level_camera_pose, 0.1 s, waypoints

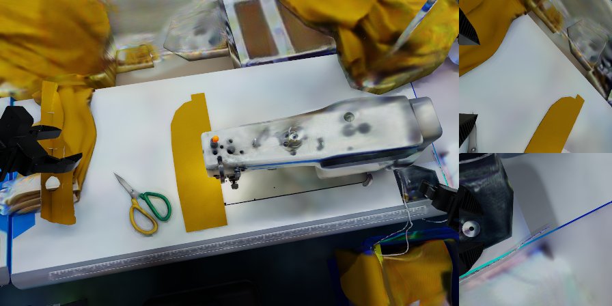R 559 948 189, 11 88 47, 97 0 -23, 31. L -390 815 268, 44 79 43, 70 0 -71, 80. Camera 955, 0 96 29, 100 0 0
R640737297511588547597500477031 L402704317544579543570500429080

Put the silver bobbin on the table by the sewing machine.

R640738297512587548597500476031 L402704317544579543570500428080
